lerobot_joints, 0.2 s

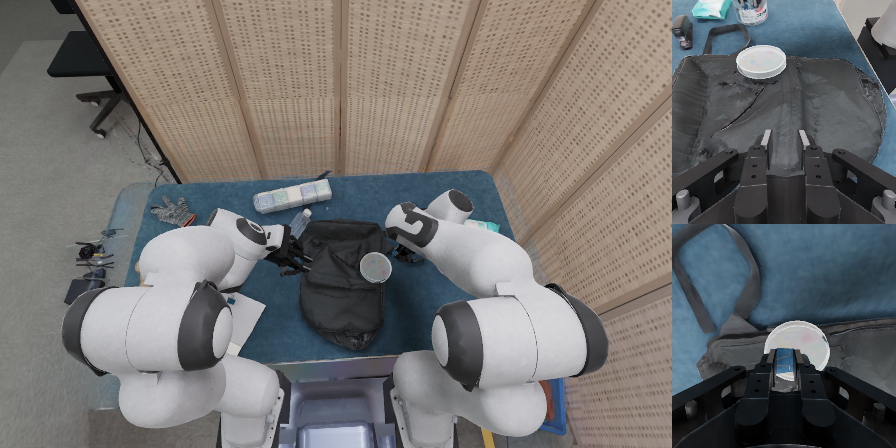R joints -4 -12 6 -157 33 143 31, 395 -201 153, 5 30 -95, -98 19 1, 16. L joints -14 -9 10 -157 -60 129 93, 354 95 158, -5 -69 -72, -100 8 -2, 24. Camera -96 2 1160, 51 0 -86, 0 -100 0
{"right_j1.pos": -4.0, "right_j2.pos": -12.3, "right_j3.pos": 5.7, "right_j4.pos": -156.8, "right_j5.pos": 32.5, "right_j6.pos": 143.5, "right_j7.pos": 30.7, "right_grip.pos": 19, "left_j1.pos": -14.3, "left_j2.pos": -9.3, "left_j3.pos": 10.0, "left_j4.pos": -157.3, "left_j5.pos": -59.8, "left_j6.pos": 129.4, "left_j7.pos": 92.9, "left_grip.pos": 28}

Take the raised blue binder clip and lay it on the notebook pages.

{"right_j1.pos": -0.3, "right_j2.pos": -13.3, "right_j3.pos": 5.1, "right_j4.pos": -156.5, "right_j5.pos": 38.5, "right_j6.pos": 140.6, "right_j7.pos": 25.8, "right_grip.pos": 7, "left_j1.pos": -16.9, "left_j2.pos": -7.6, "left_j3.pos": 8.8, "left_j4.pos": -156.1, "left_j5.pos": -68.2, "left_j6.pos": 129.0, "left_j7.pos": 94.2, "left_grip.pos": 28}
